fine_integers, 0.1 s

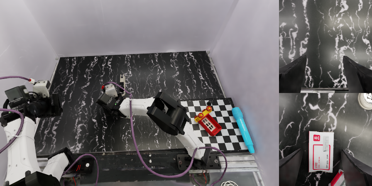R 306 115 19, 65 22 -73, 34 -94 1, 64. L 224 373 177, 66 1 -75, 3 -100 1, 62. Camera -129 -37 835, 55 0 -84, -3 -100 -2
30646,11484,1876,-27773,-4901,-11012,6352,22434,37298,17708,-29347,-403,-11118,6191

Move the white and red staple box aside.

30717,11542,2126,-27703,-4871,-11105,5440,22434,37285,17701,-29356,-390,-11117,6216
